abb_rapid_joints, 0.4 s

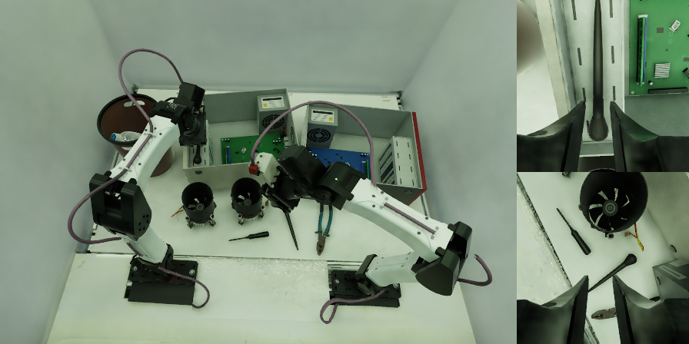R joints 56 77 75 -50 -8 -11, 170 -17 229, 22 59 -78, 94 -34 0, 25. L joints -14 93 86 -56 -10 -18, 364 234 191, 48 6 -88, 11 -99 0, 25. Camera -170 11 990, 48 3 -88, 6 -100 0
T_ROB_R: MoveAbsJ [55.8,77.2,75.4,-50.3,-8.4,-10.9], vmax, fine, tool0;
T_ROB_R: g_MoveTo 25.3;
T_ROB_L: MoveAbsJ [-14.0,93.1,86.0,-55.7,-10.0,-17.8], vmax, fine, tool0;
T_ROB_L: g_MoveTo 25.4;

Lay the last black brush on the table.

T_ROB_R: MoveAbsJ [55.8,77.1,75.4,-50.3,-8.4,-10.9], vmax, fine, tool0;
T_ROB_R: g_MoveTo 25.9;
T_ROB_L: MoveAbsJ [-13.9,91.1,80.7,-51.1,-9.9,-17.7], vmax, fine, tool0;
T_ROB_L: g_MoveTo 26.0;
